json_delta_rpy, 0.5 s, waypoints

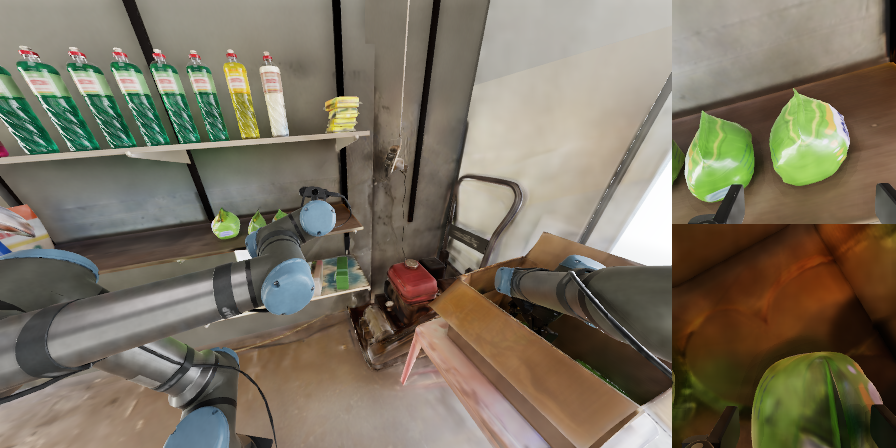R 401 -559 94, 6 21 -97, 100 -5 5, 87. L 511 168 481, 86 33 -39, 26 -94 -22, 87. Camera -101 -26 761, 89 14 -43, 12 -99 -7

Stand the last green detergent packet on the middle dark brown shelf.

{"right": {"position": {"x": 10.8, "y": 0.3, "z": 3.5}, "rotation": {"roll": -0.1, "pitch": 0.1, "yaw": 0.0}, "grip": 1.00}, "left": {"rotation": {"roll": 0.0, "pitch": -0.1, "yaw": 0.0}, "grip": 1.00}}
